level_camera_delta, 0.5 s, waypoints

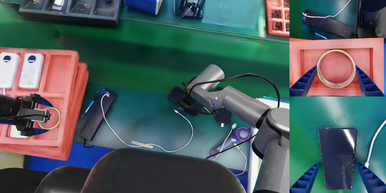R 195 932 211, 1 100 0, -61 0 -79, 83. L -376 776 107, 35 94 -2, -10 1 -99, 86. Camera 948, 0 97 24, 100 0 0

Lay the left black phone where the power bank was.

R500501500500501500449 L502503500501500500459
